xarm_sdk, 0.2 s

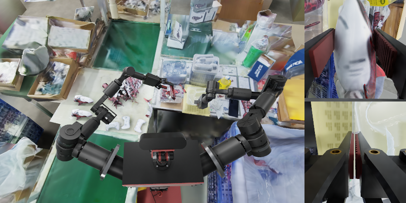R 437 -337 70, 31 -4 -95, 94 -16 31, 1. L 544 -108 198, -5 -87 -50, 0 -50 87, 48. Camera -179 30 1318, 47 0 -88, -3 -100 -2
right.set_servo_cartesian([436.6, -337.2, 70.2, 161.7, -0.4, 80.6])
right.set_gripper_position(14)
left.set_servo_cartesian([544.2, -107.7, 197.7, 119.8, 1.5, -2.1])
left.set_gripper_position(481)

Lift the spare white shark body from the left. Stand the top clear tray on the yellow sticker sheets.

right.set_servo_cartesian([435.0, -337.6, 63.6, 161.9, -0.3, 80.3])
right.set_gripper_position(0)
left.set_servo_cartesian([544.1, -107.6, 197.6, 119.8, 1.5, -2.1])
left.set_gripper_position(415)
